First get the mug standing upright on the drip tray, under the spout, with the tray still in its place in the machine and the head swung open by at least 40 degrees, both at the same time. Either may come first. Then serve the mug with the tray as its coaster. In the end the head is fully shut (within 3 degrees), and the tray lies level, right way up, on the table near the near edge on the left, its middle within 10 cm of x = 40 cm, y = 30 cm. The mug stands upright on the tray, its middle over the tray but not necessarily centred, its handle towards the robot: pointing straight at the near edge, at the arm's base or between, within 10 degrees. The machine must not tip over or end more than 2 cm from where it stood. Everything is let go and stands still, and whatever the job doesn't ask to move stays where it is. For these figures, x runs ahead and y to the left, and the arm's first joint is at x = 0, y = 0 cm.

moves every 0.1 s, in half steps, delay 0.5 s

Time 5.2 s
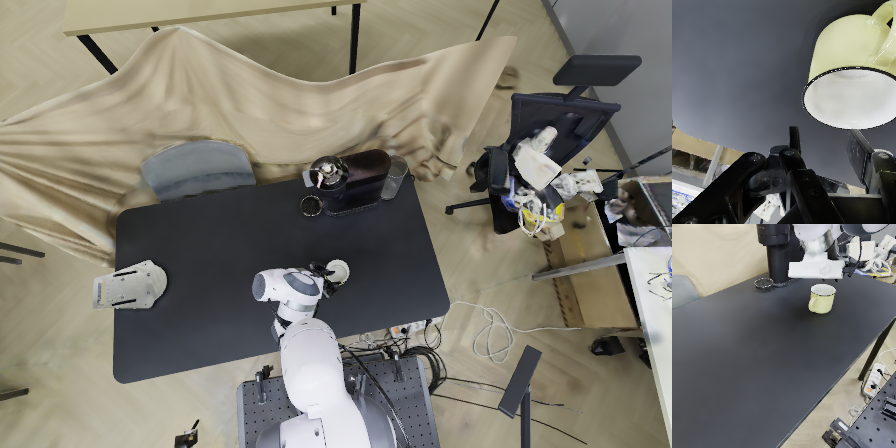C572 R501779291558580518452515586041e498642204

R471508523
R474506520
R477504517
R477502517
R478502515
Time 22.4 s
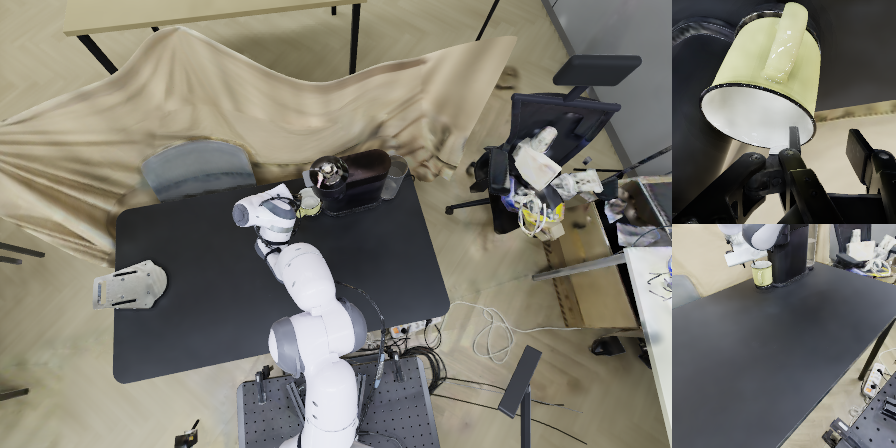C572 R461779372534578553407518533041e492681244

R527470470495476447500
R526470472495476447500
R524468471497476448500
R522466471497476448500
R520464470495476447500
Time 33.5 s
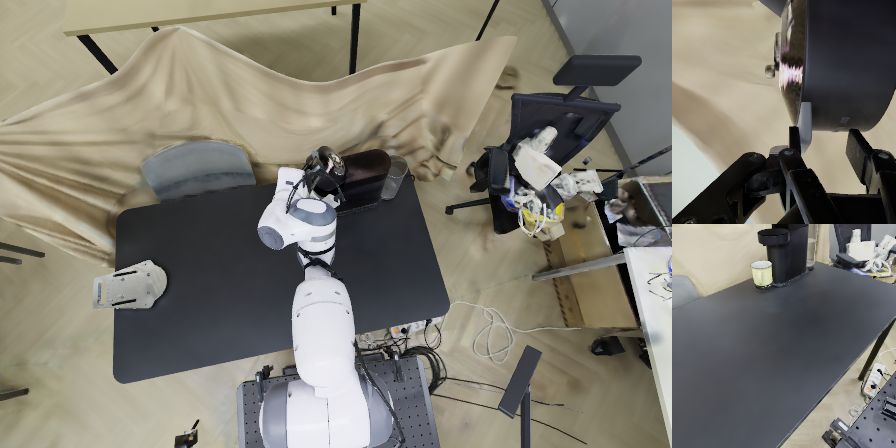C572 R483716371523550584430568478041e497648215

R493554486517502459500
R495554486519502458500
R499554487519502458500
R501554490519500458500
R502552492518498461500
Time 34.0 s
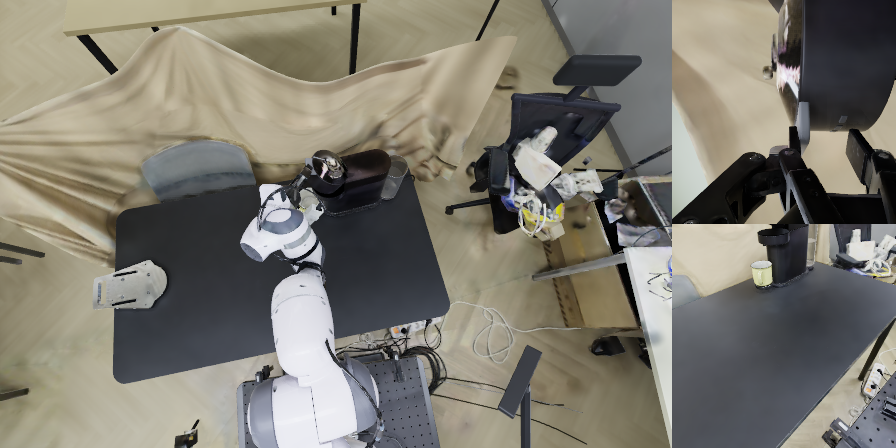C572 R478726370536535586453587484041e491651219

R503544495517498465500
R503532495515498473500
R503522495514498479500
R503516495512496485500
R503510497512496487500
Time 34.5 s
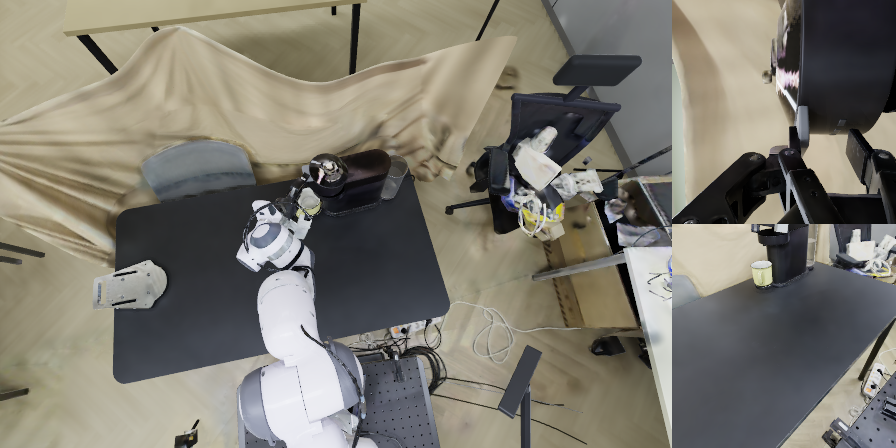C572 R476738369545518588479597491041e486656224

R503508497511496488500
R501508496511496490500
R501510496511496490500
R501514496508496492500
R501514496508496494500
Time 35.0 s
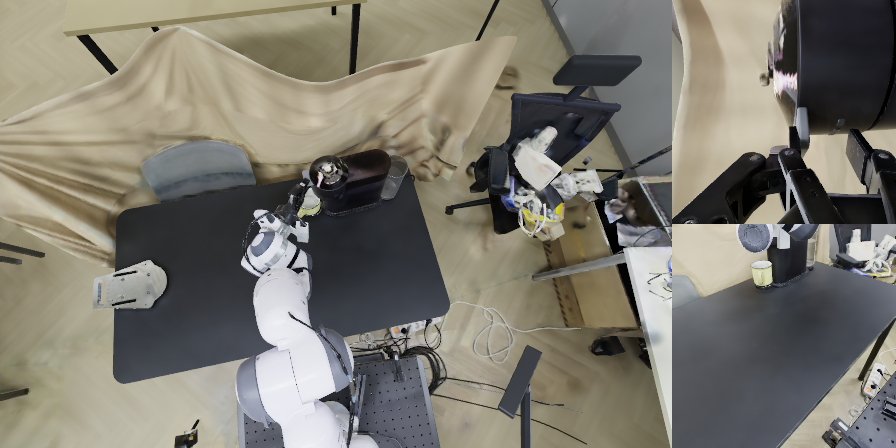C572 R477745369547508588493600495041e483661229

R499516496505496497500
R499516496504496499500
R499516496504494499500
R499516496504494499500
R499516496504494499500
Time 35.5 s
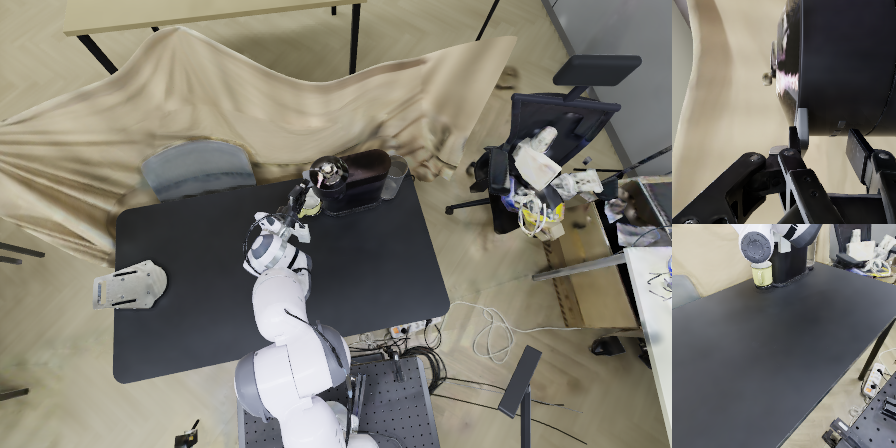C572 R478745369547503588499600498041e481663230

R499516496
R499516496
R499516496
R499516496503496505500
R499516496503496505500
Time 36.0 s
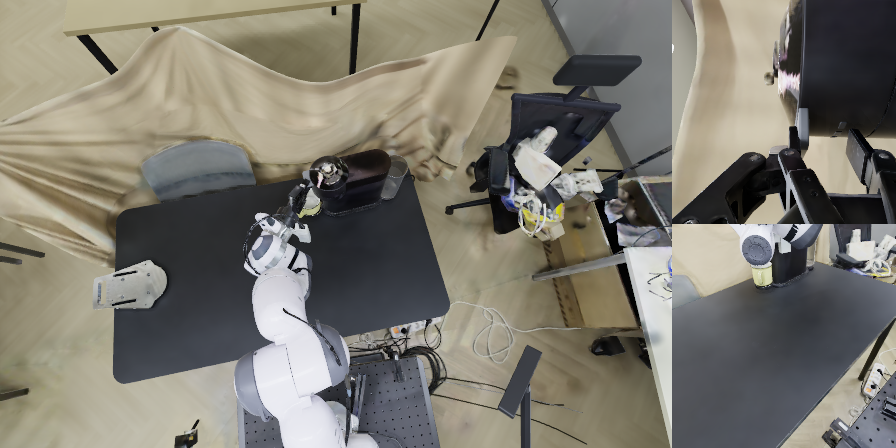C572 R478745369547501588501600499041e481663230

R499516496503496505500
R499516496
R499516496
R499516496
R500516494
R491510479
R484502465
R468494440500500508500
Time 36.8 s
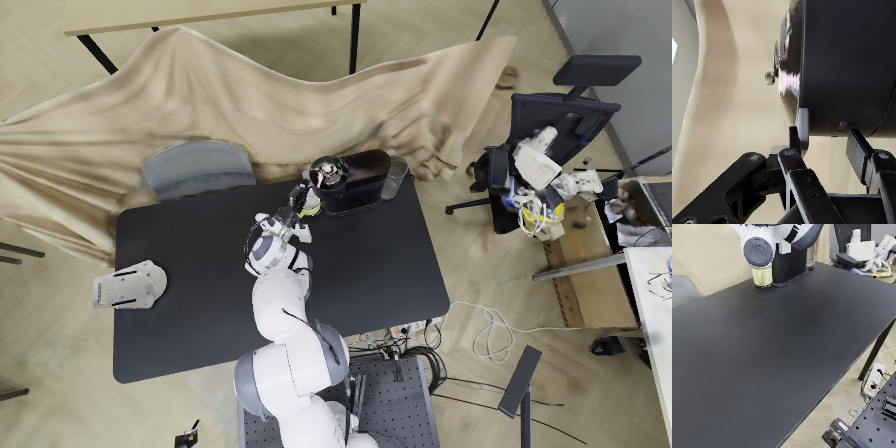C572 R478745369546500589501600500041e481663230

R453488417499502512500
R459486421499504512500
R461494436498510524500
R470496455499516535500
R477490475503522542500
R476486488504522547500
R474488497504524549500
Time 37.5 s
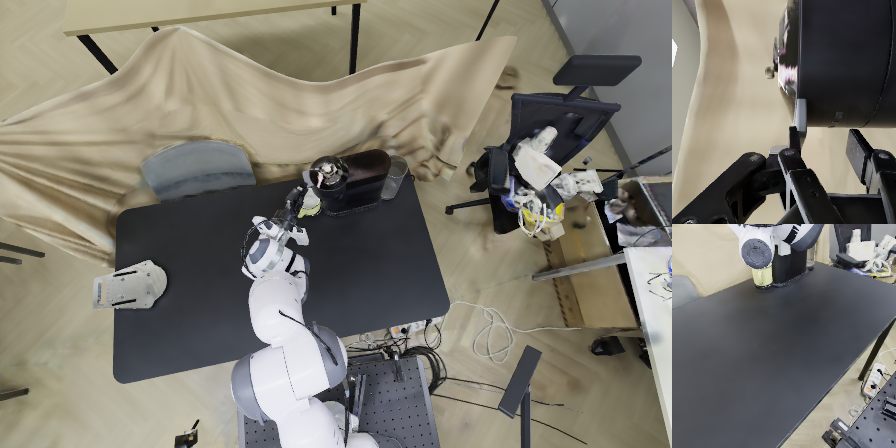C572 R474745365546501589499600500041e480662229

R472494503501524550500
R471500507501524552500
R470506511501524552500
R468510512501524552500
R467510514501524552500
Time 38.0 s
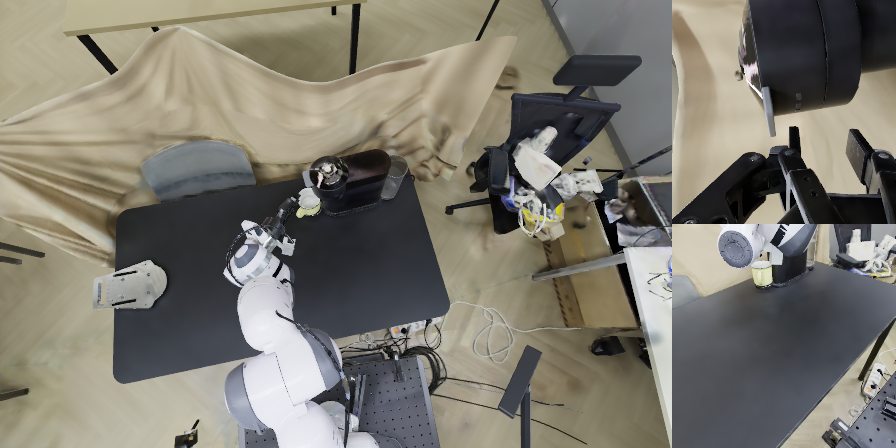C572 R467750357555515582476597499041e478661227

R465510514500524554500
R465510514500524554500
R467510514501524552500
R469510515501524552500
R475516518501524552500
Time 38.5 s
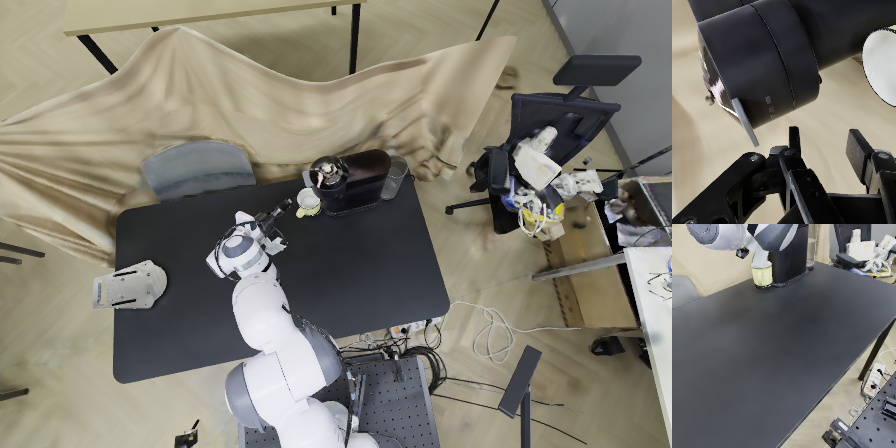C572 R463754357559531574451587503041e478662228

R482518522501524552500
R491524527501524552500
R499526529501524552500
R503530530501524552500
R503526530501522550500
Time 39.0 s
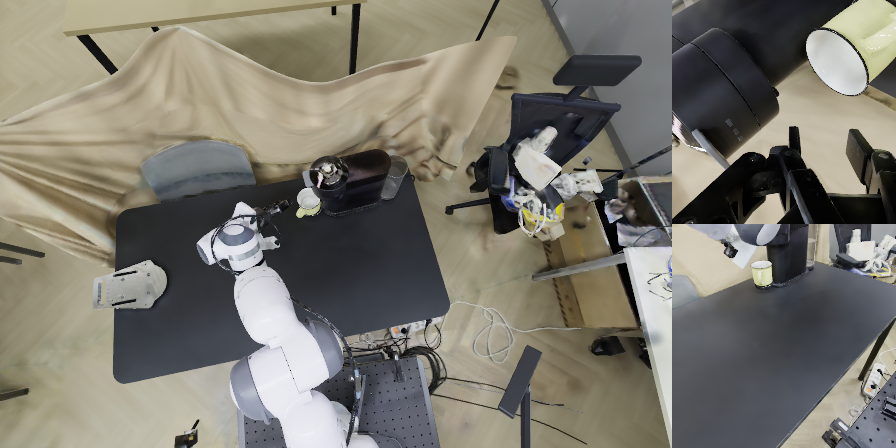C572 R457760357557552564426566512041e480665231

R500514525502518538500
R498508522502516533500
R493504519503514530500
R491502518501512527500
R494498517502510525500
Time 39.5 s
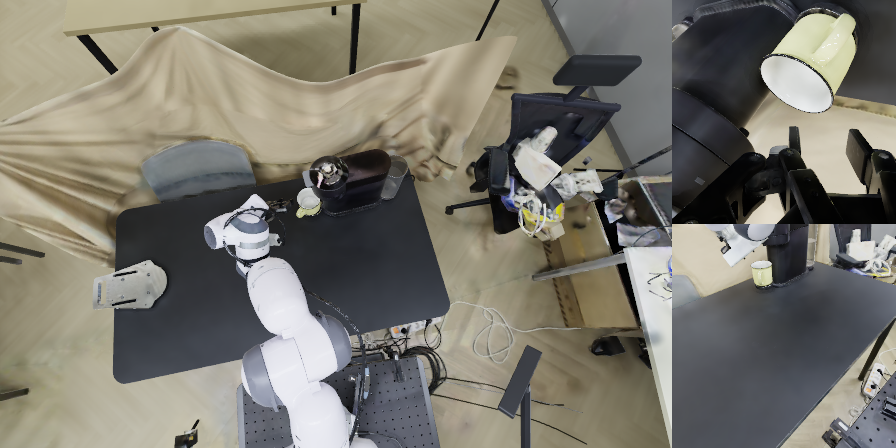C572 R458768360547569555412542523041e484668235

R494492515503508519500
R494492515504508518500
R494492515501508519500
R494494515501510521500
R495490513502508517500
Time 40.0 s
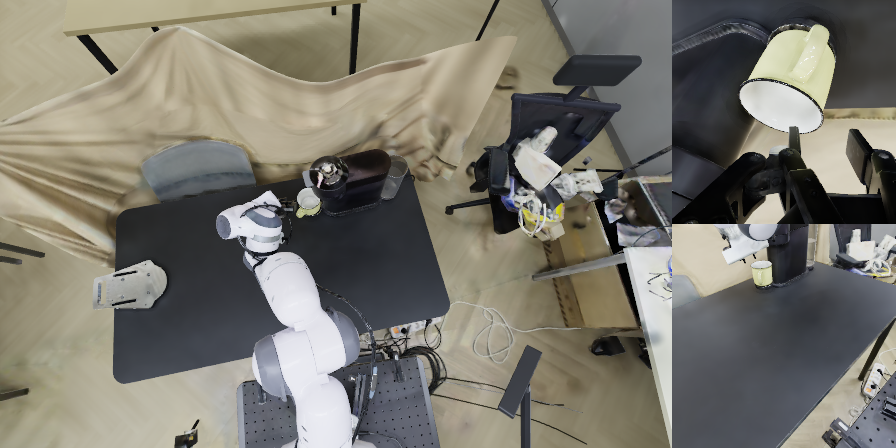C572 R459773363540576551409527530041e488671238

R495484513503504511500
R493482511502502507500
R490478508502502507500
R490478508503502505500
R492476508503502505500
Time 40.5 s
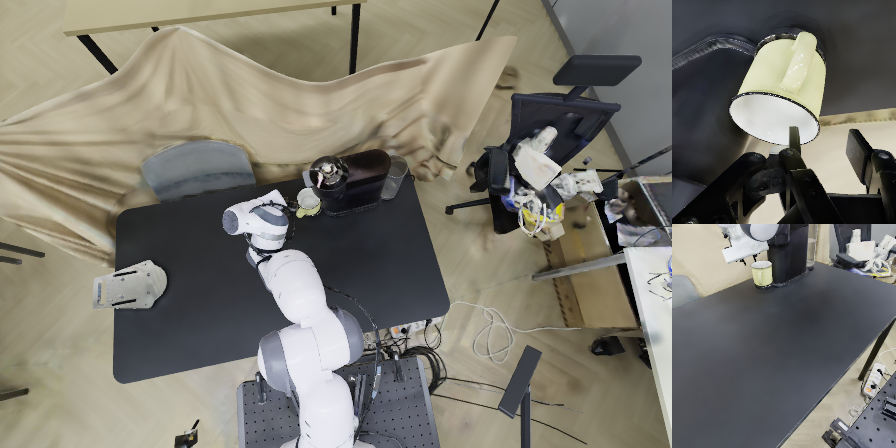C572 R460776364536579550408520534041e489672239

R494480507
R499486502
R502492499
R503494497
R501496496
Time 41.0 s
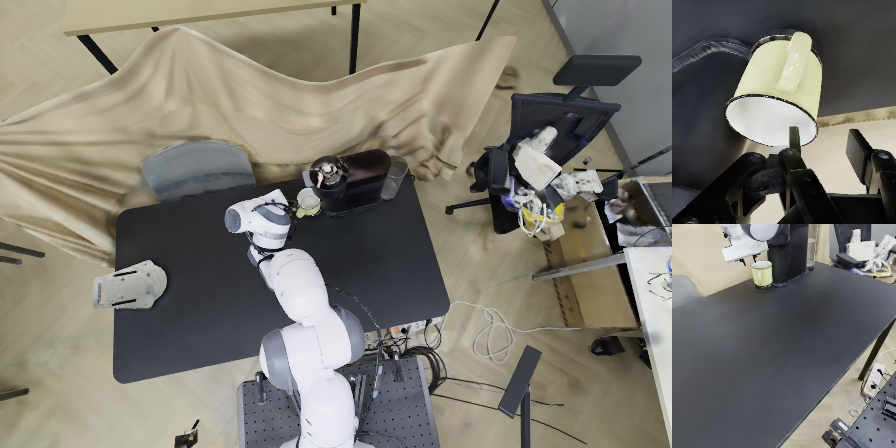C572 R459776365534580550408517535041e490673239

R501496496
R501496496
R501496496
R501498496
R502498494
R502500494
R502500494
R502500494
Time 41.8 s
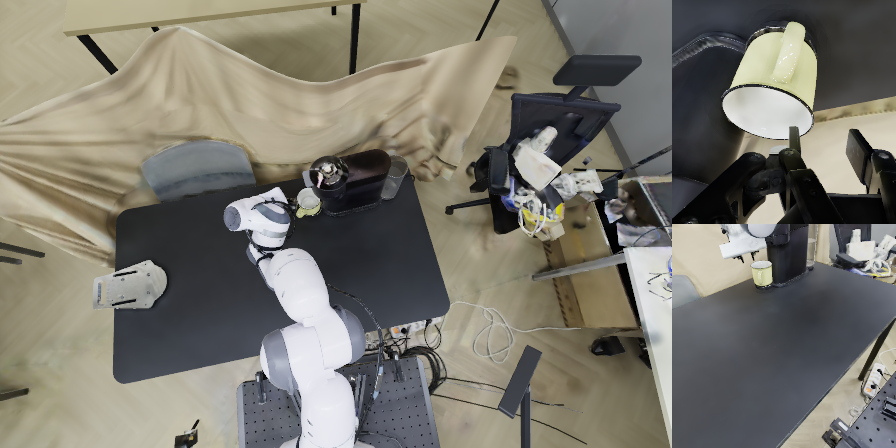C572 R459774366533580550408515536041e490673239

hold
hold
hold
hold
hold
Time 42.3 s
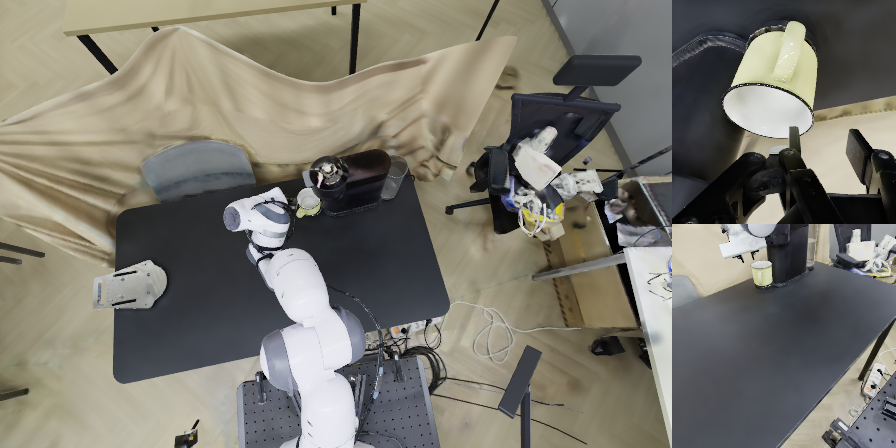C572 R459774365533580550408515536041e490672239

hold
R508512510
R512522518
R520542532
R522558543
R514556543
R508558550
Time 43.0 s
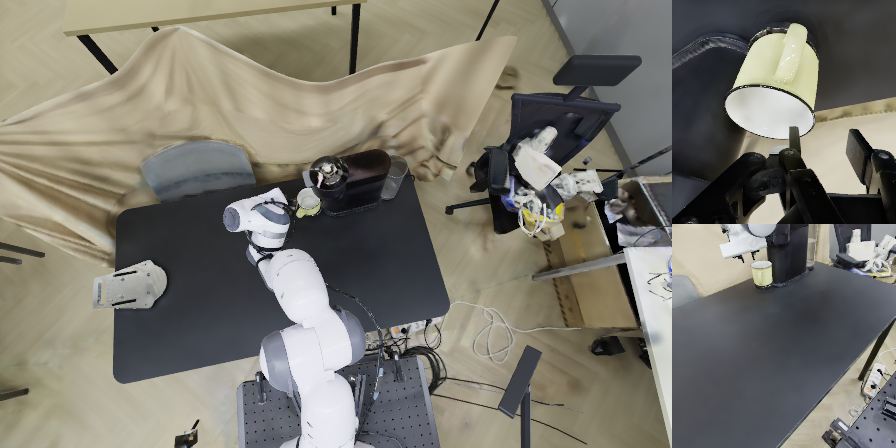C572 R459773365533580550408516536041e490672239

R503552550
R503548552
R501544550
R497534543
R496530540
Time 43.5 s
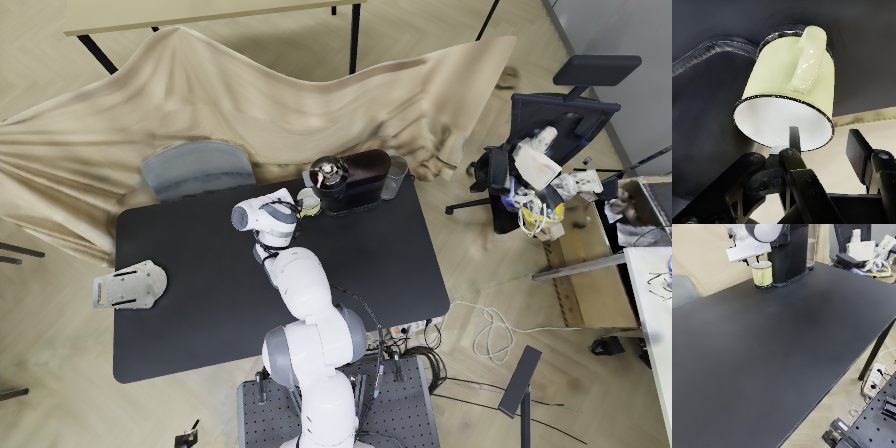C572 R464779367534580549408516537041e491675241

R496526538502496499500
R497526536503496497500
R499526537503496497500
R499528535503496497500
R497528534502496499500
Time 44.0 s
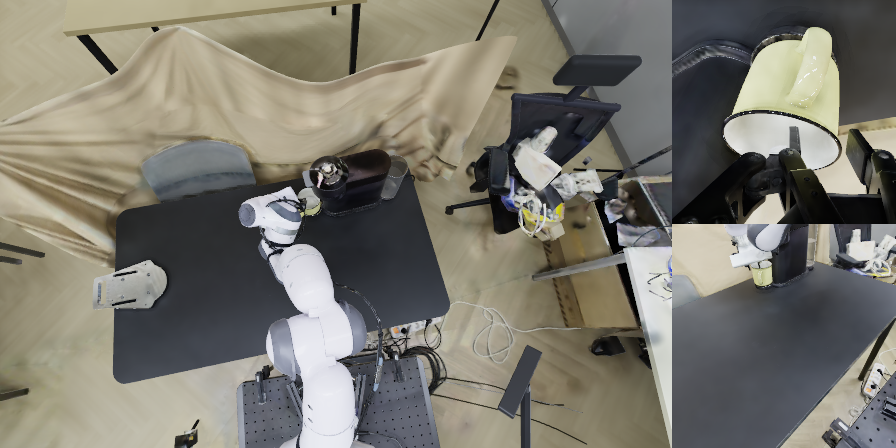C572 R466785370533581548408515537041e492681244

R496524532502496499500
R495520528502496499500
R493516525503496497500
R494514523503496497500
R494514523503496497500
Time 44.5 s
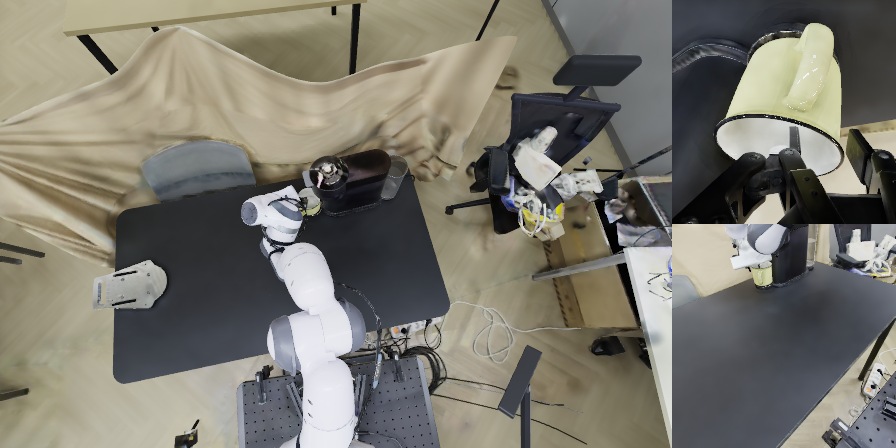C572 R467788373533581548408515537041e491684245

R494514523503496497500
R496512522
R497508518
R501502513
R500496506
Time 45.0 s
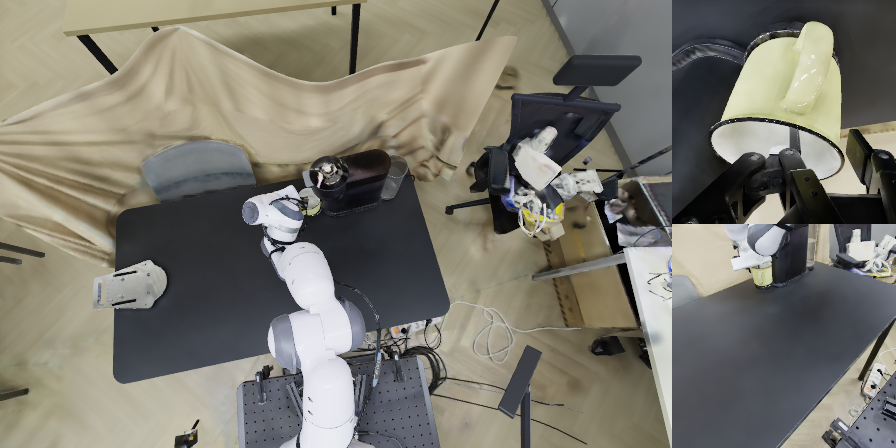C572 R467789373533581548408515537041e491685246

R501494502
R501494498
R501496496
R500498494
R502498494
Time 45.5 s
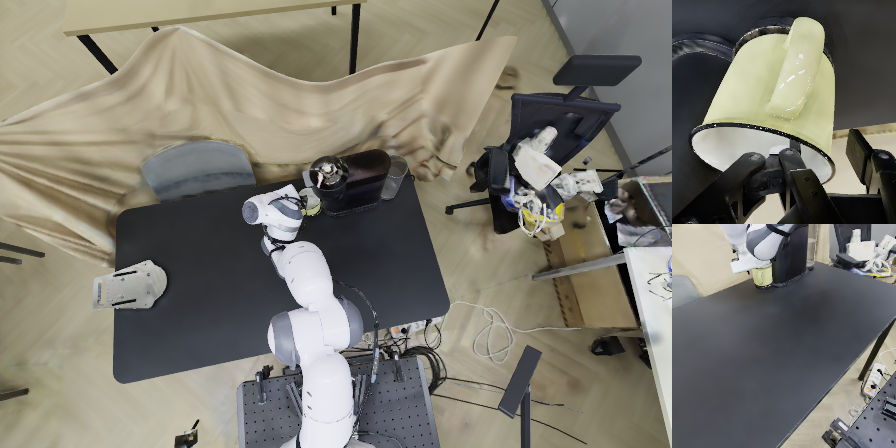C572 R466791376533580550408516536041e490689247

R502498494
R502498494
R502498494
R502498494
R502498494
R502498494500500500460
R502498494500500500460
R501498496500500500462
R501496496500500500473
R502496499500500500483
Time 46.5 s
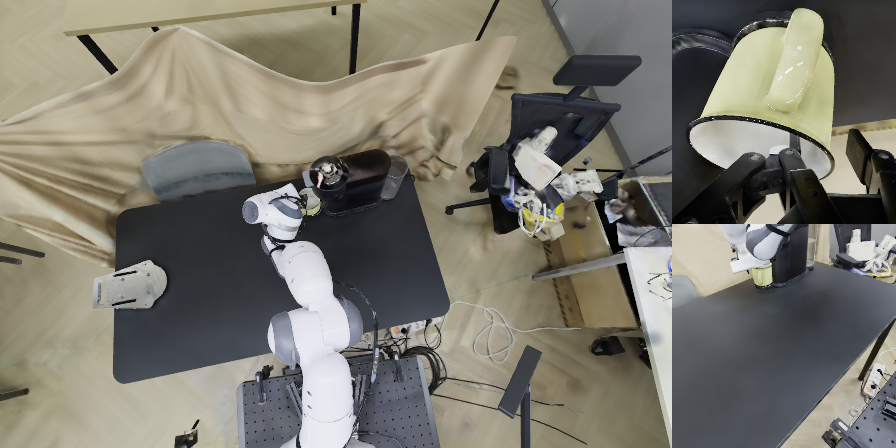C572 R466790377533580550408516536041e490689247

R501498498500500500489
R502498499500500500489
R502498501499500502489
hold
hold
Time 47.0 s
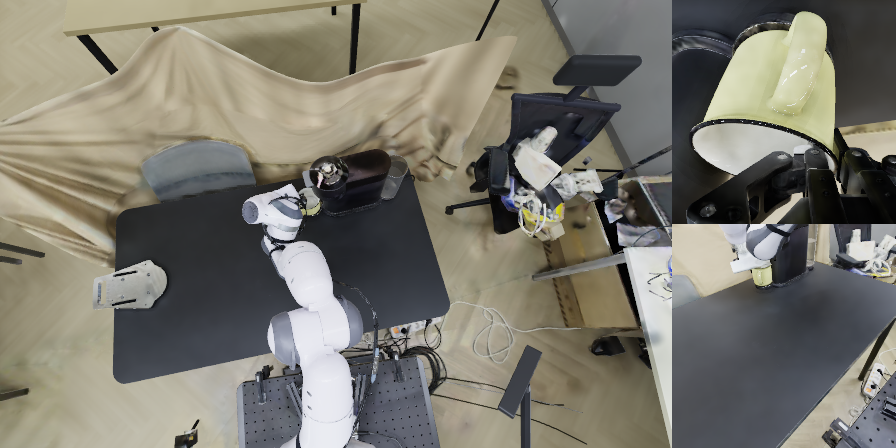C572 R466791376533580550408516535011e490689247

hold
hold
R492484498
R486470496
R481454495
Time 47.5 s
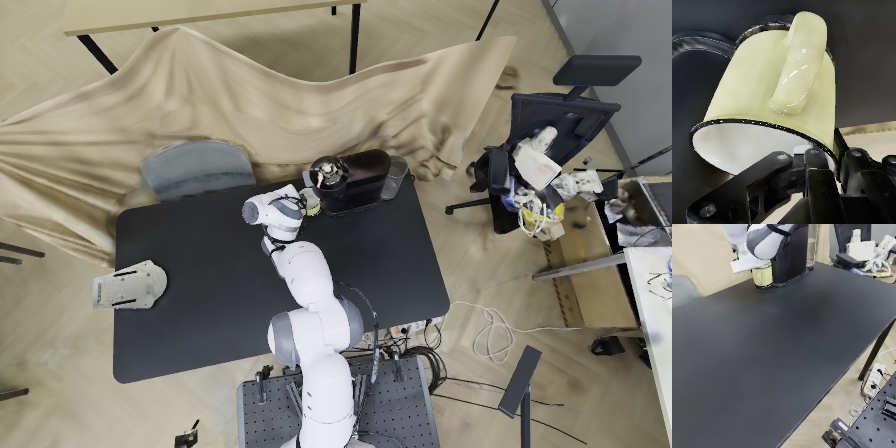C572 R466791376533580550408516535011e491689247

R477444494
R482456491
R490472491
R497486489
R500496492495502497490
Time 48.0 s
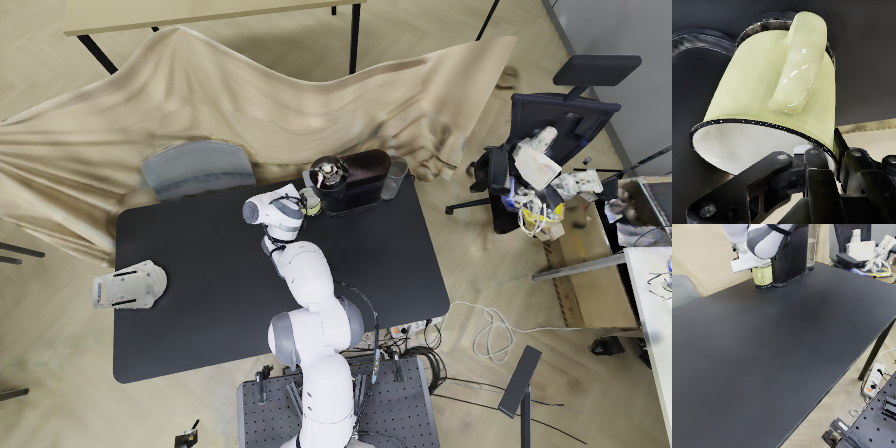C572 R466789376533580551408515535011e491688247

R502498492495502497490
R502496494
R499496496
R498494499
R498496501
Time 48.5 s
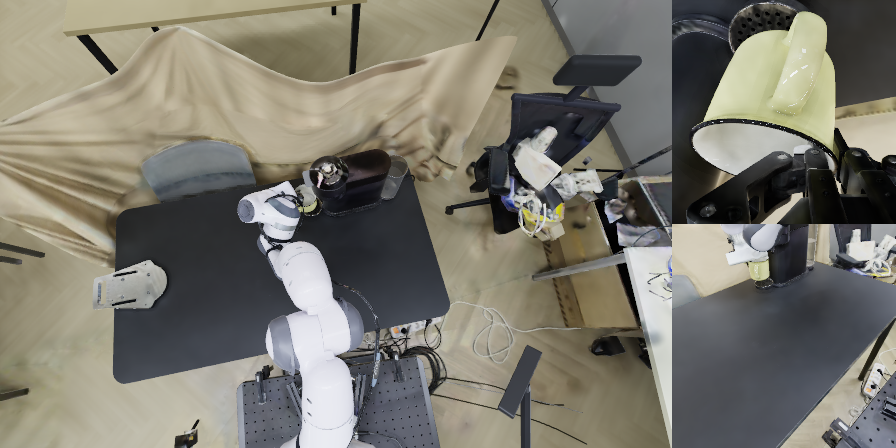C572 R463783376531580552407514535011e490684245

R499498504
hold
hold
R499500504
R499500504
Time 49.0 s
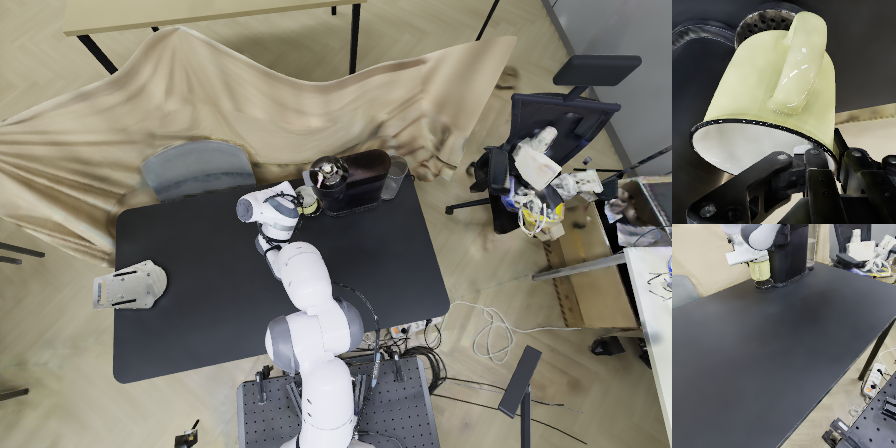C572 R464783375533580550408516535011e490684245

R501500504
R501500504
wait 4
R490504489
R480504474
R466504448
R458504423502500501490
R467500421
R479494408504498499490
R491490400504494499490
R496490396504492499490
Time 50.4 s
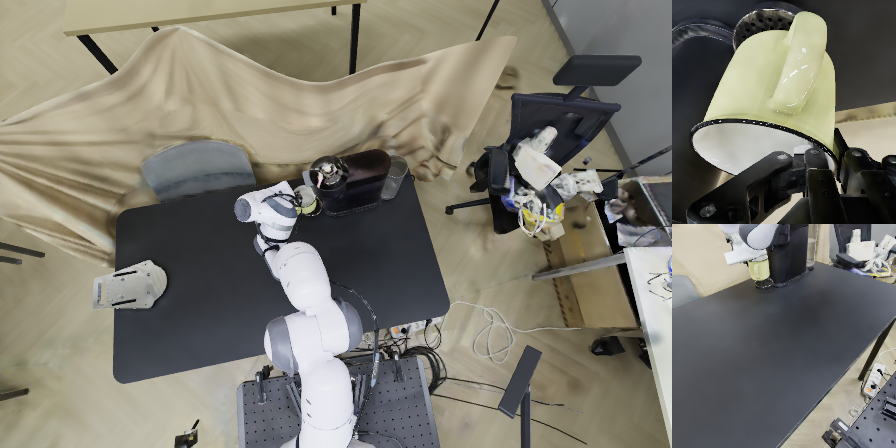C572 R461783374532580550407516534011e489683244

R507492388504488501490
R512496381506486502490
R518496385505486503490
R521498379503486503490
R522498378503484505490
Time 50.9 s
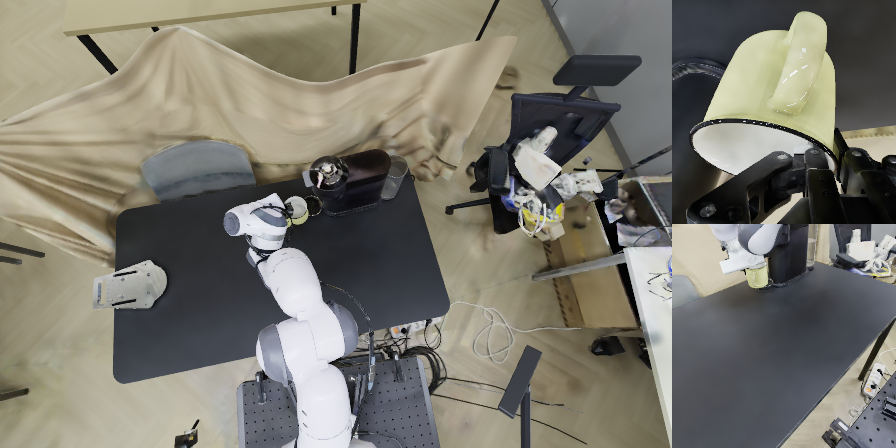C572 R454785361532581549407517533011e487676241

R521496381503484505490
R521498379503484505490
R520498377503484505490
R519498381502486507490
R517498378500484506490
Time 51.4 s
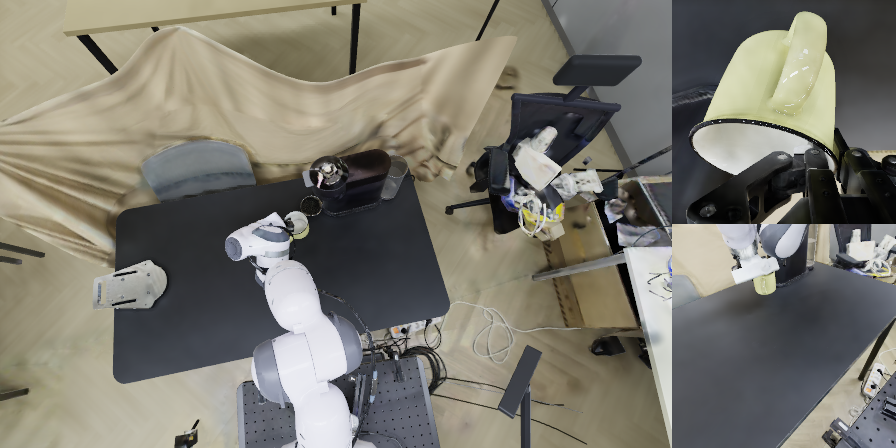C572 R456787345529580552405518525011e488665233

R518496376500484506490
R516496382500484506490
R515496380500484506490
R515498378500484506490
R514498384500484508490
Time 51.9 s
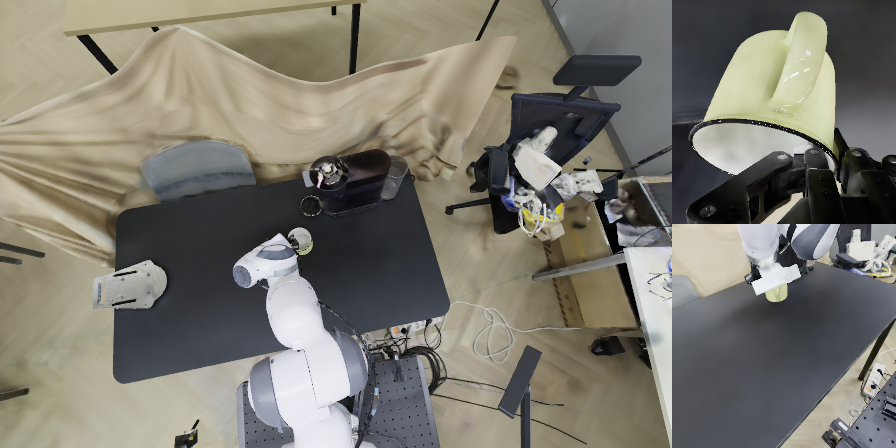C572 R459789329525579555403518517011e490657226

R513508396498488508490
R510516414498490508490
R507520427498492508490
R502516445498494508490
R499516458498496508490
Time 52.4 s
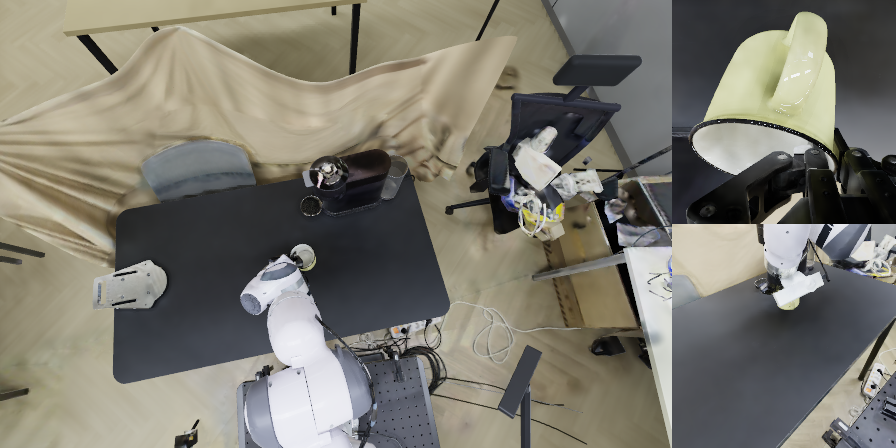C572 R461790314520579558402519508011e490651220

R496518468498496506490
R494520474500496506490
R496522476498498506490
R496524476498498506490
R495526478498500506490
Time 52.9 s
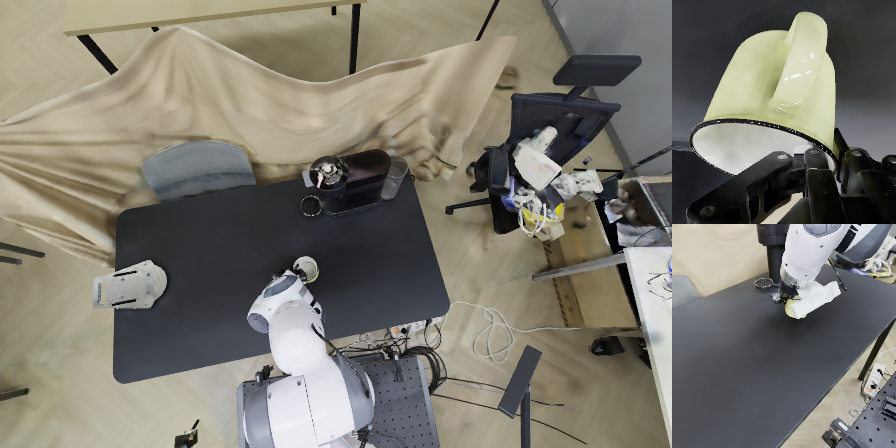C572 R464794303517579558402518504011e491649217

R494528482498498506490
R492526481498498506490
R491520485500498506490
R489514487500498508490
R488510489500498508490
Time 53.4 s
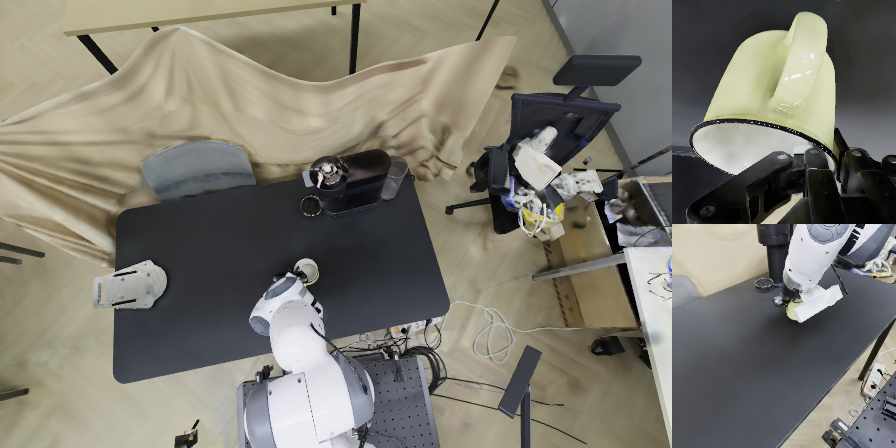C572 R464797302517579559402518503011e491650218

R488506489500498508490
R488506489498498506490
R491506487498500506490
R495506488
R496504491
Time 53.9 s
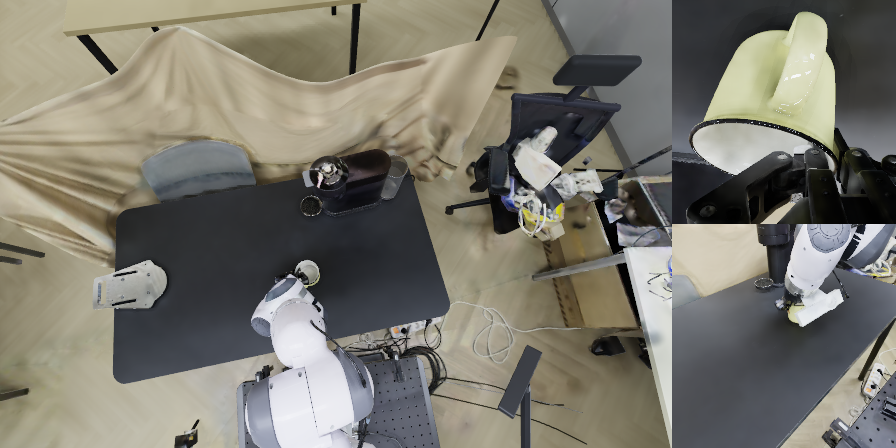C572 R465799301517579559402519503011e491651219

R500502492
R500500494
R500500494
R500500494
R500500494
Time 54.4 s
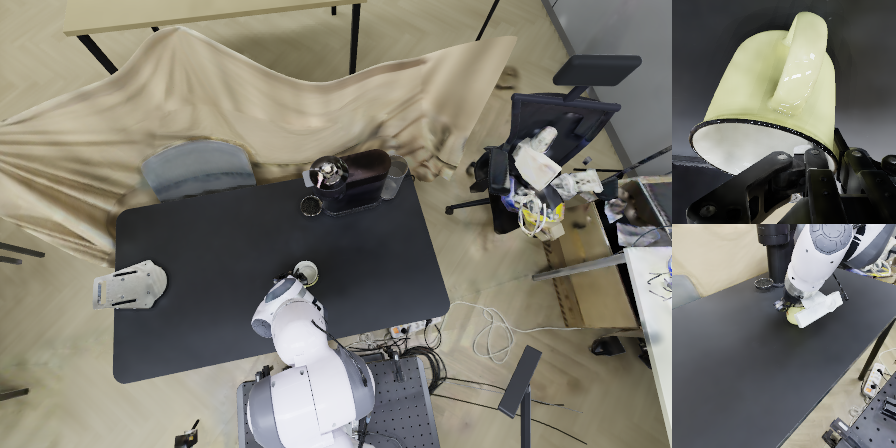C572 R463800301514579559401516503011e492651220

R500500494
R500500494
R502500494
R502500494
R503500497
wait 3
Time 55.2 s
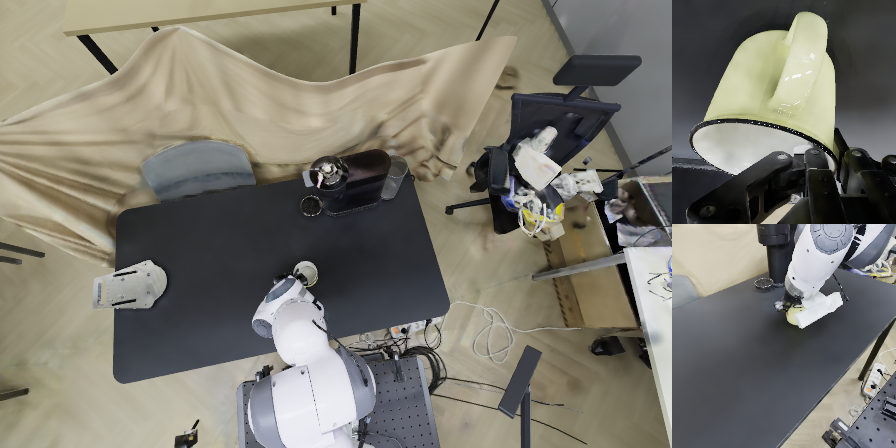C572 R463800301514580559401515503011e492651220

R502500501500500500529
R502500501500500500529
R502500501500500500529
R501498502500500500519
R501498504500500500510
R501498504
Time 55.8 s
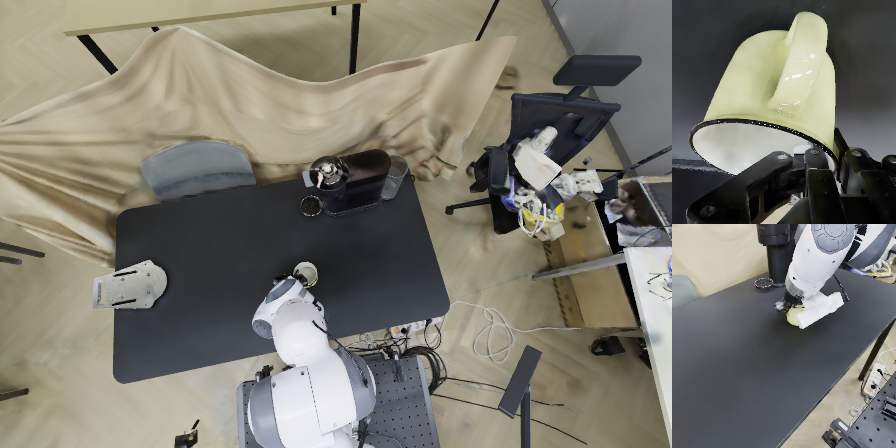C572 R463800300514580558401515502012e492651220

R501498504
hold
hold
hold
hold
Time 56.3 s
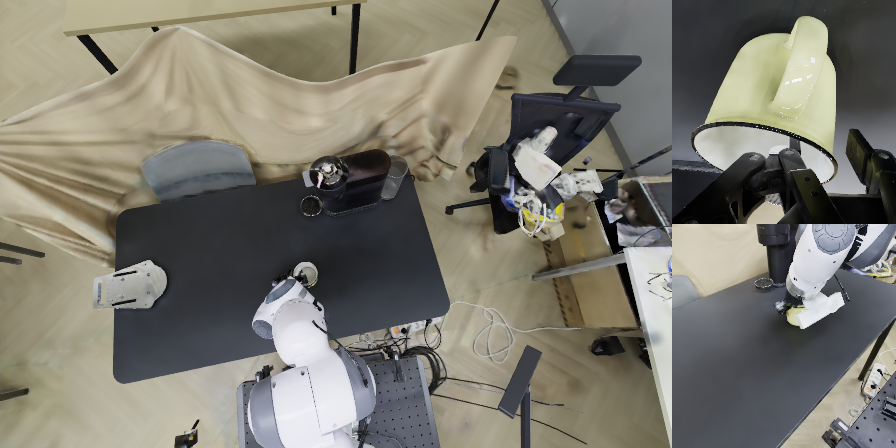C572 R463800300514580558401515503041e492651219

hold
R496486491
R492472481
R490440458
R488414437
R494402474501510498540
R506396518500520500540
R514422557499526502540
R518452575499526504537
R519480586497524505528
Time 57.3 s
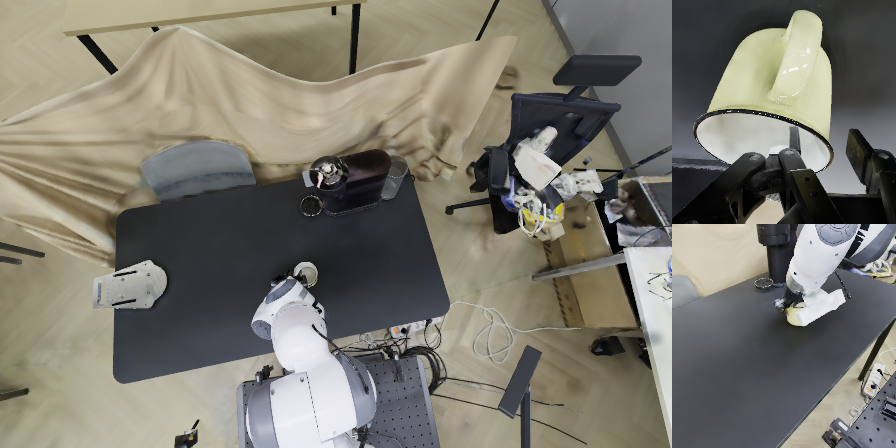C572 R462795297512581557401513502041e492648215

R516502566495518503518
R512518573493518504509
R508528579491520504500
R509532593491524504500
R507534576491520502500
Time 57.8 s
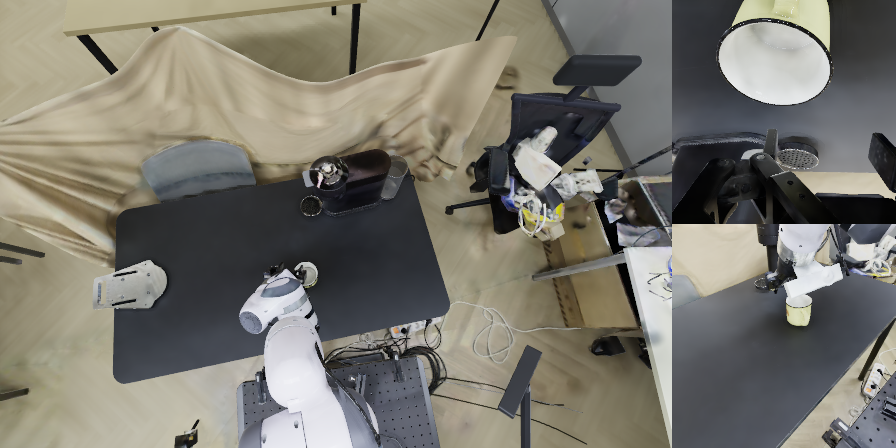C572 R463780304518580557402511516076e491643206

R506542578493520502500
R506548580491524502500
R507552591491528502500
R504548573491522502500
R499556574491520502500
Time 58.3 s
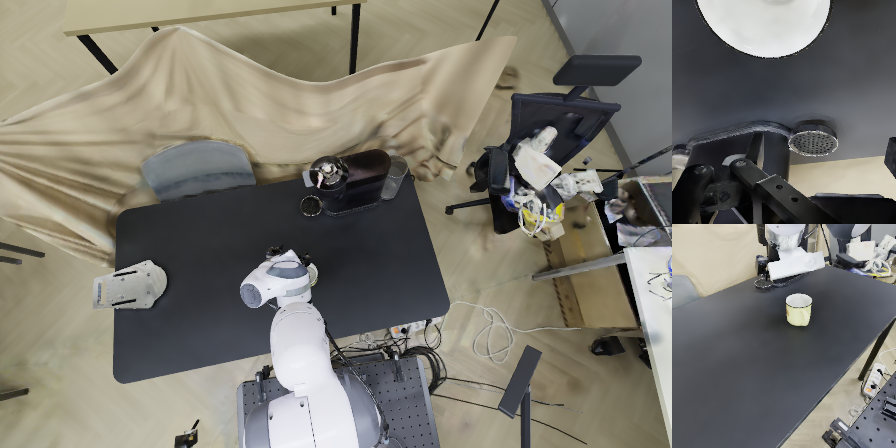C572 R465777319521582553404506529089e493647213

R497564576491522502500
R499568584491526504500
R495562567491522502500
R492566568489522501500
R492566564489522501500
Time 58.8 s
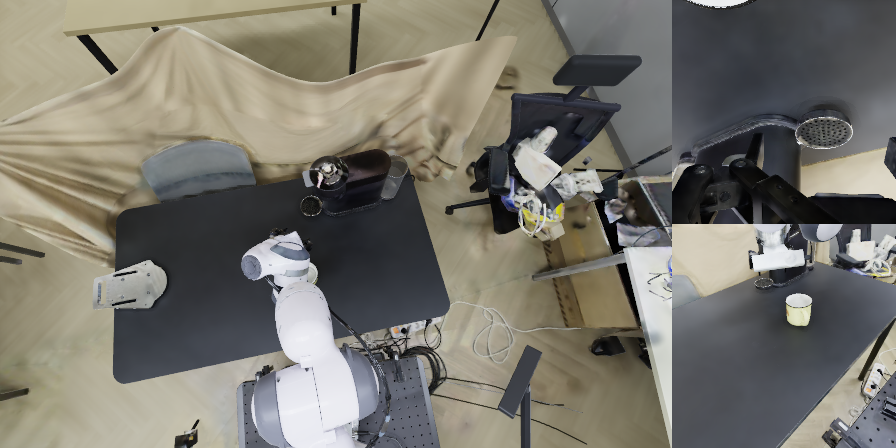C572 R467780333524584549409502542089e493654223

R490562561489522501500
R490562555489518501500
R489556541490514499500
R490552530490512499500
R490548522490512499500
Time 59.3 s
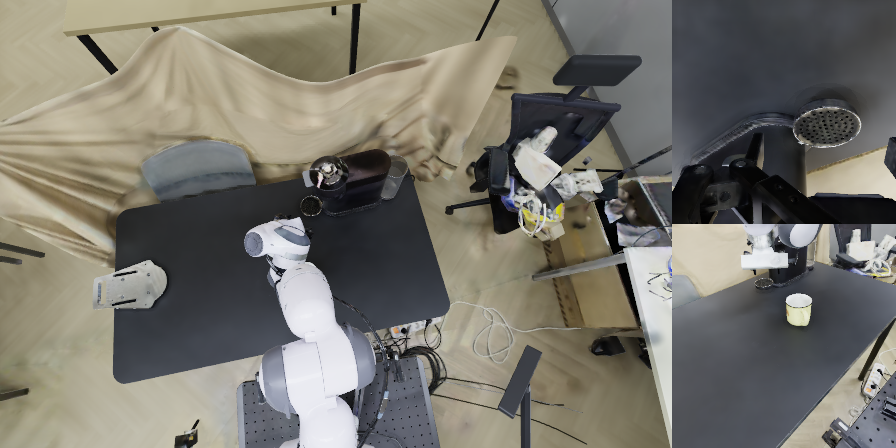C572 R468785345527585545415499552089e493662232

R491546518490512499500
R490544514490510497500
R491544510490508497500
R490544508490508497500
R492544506490508499500
